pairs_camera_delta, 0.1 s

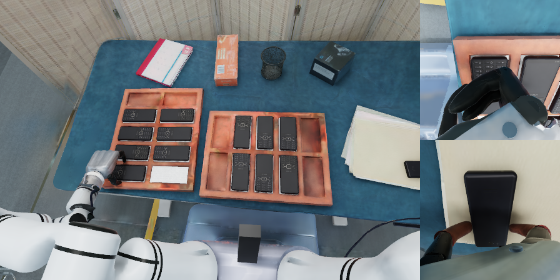R 687 89 833, 37 43 82, 7 -90 44, 55, tips -6 85 130, -14 135 147, -18 83 83, -33 84 73, -48 86 62. L -303 107 934, 34 42 84, 8 -90 43, 66, tips 12 82 131, 27 138 147, 33 80 94, 46 78 77, 62 74 66. Camera 889, -12 -44 -89

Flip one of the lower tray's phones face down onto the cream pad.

R: position x=+0 y=+0 z=+0 rotation rx=+0.0 ry=+0.1 rz=+0.0 grip=+18 thumb thumb_x=+0 thumb_y=-4 thumb_z=+3 index index_x=+0 index_y=+4 index_z=+0 | L: position x=+1 y=+4 z=+7 rotation rx=-0.1 ry=-0.1 rz=-0.4 grip=-1 thumb thumb_x=+0 thumb_y=+1 thumb_z=-1 index index_x=+0 index_y=+0 index_z=+0
